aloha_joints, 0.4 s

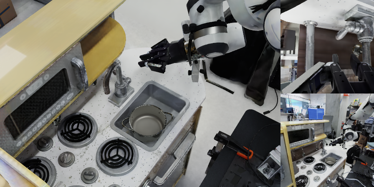R joints -33 65 5 -82 97 136 -143, 727 -250 126, 77 40 -49, -46 89 0, 24. Camera 245 409 997, 37 -49 -79, -80 -60 0
[-0.577, 1.136, 0.085, -1.426, 1.686, 2.367, -2.490, 0.28]

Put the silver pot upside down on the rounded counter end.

[-0.560, 1.127, 0.066, -1.449, 1.586, 2.380, -2.375, 0.29]
